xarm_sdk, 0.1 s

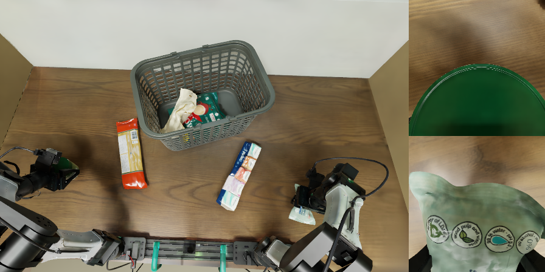R 167 -388 69, -4 3 -100, -25 -97 -2, 53. L 253 460 83, 57 -21 -80, -31 -95 3, 74. Camera 70 -45 893, 38 1 -93, 4 -100 0
right.set_servo_cartesian([167.1, -388.3, 69.1, -178.7, 2.8, -14.4])
right.set_gripper_position(428)
left.set_servo_cartesian([253.1, 459.8, 82.5, 177.8, -37.1, -16.9])
left.set_gripper_position(599)

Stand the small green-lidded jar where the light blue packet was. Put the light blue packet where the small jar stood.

right.set_servo_cartesian([174.4, -425.6, 61.9, -179.8, 0.9, -14.0])
right.set_gripper_position(373)
left.set_servo_cartesian([259.2, 483.0, 80.5, 179.6, -41.1, -14.9])
left.set_gripper_position(544)
